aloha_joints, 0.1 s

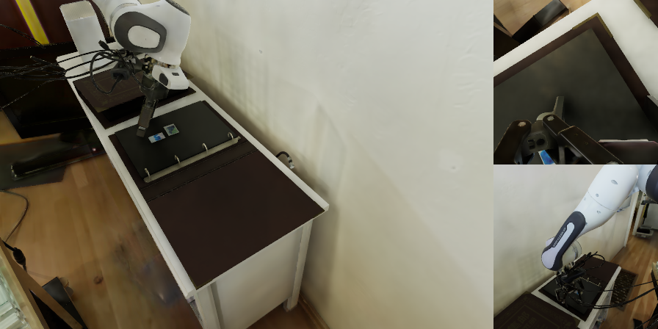R joints 35 59 -25 -99 45 121 25, 491 151 18, -43 17 -89, 64 75 -17, 80. Camera 182 -589 570, 50 52 -69, 70 -72 -3
[0.602, 1.033, -0.429, -1.725, 0.782, 2.118, 0.444, 0.91]

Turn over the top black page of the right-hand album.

[0.604, 1.007, -0.443, -1.758, 0.772, 2.105, 0.443, 0.90]
